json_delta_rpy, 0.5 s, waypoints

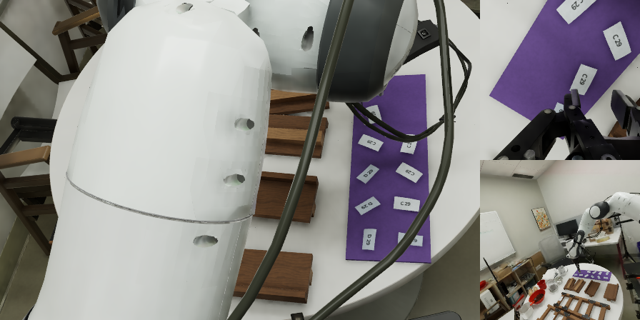R 591 -321 67, -1 -1 -100, -29 96 -1, 39. Camera -84 -175 853, 61 10 -79, -15 -96 -23

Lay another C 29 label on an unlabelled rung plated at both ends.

{"arm": {"position": {"x": -0.6, "y": -5.4, "z": -42.3}, "rotation": {"roll": 0.6, "pitch": -0.3, "yaw": -21.2}}}
